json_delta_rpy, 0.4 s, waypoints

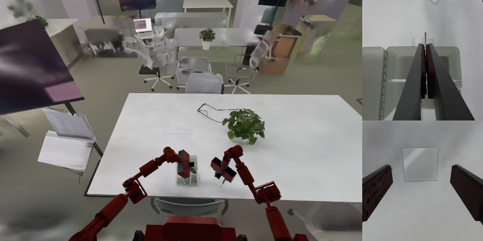R 471 -221 51, 1 0 -100, 70 72 1, 61. L 492 -45 98, 1 -56 -83, -100 -1 0, 1. Camera -63 16 1156, 71 3 -71, 3 -100 -1

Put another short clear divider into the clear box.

{"right": {"position": {"x": 0.1, "y": 0.1, "z": 0.2}, "grip": 0.64}, "left": {"position": {"x": 1.4, "y": -2.0, "z": -2.3}, "rotation": {"roll": 0.4, "pitch": 0.0, "yaw": -0.1}, "grip": 0.00}}
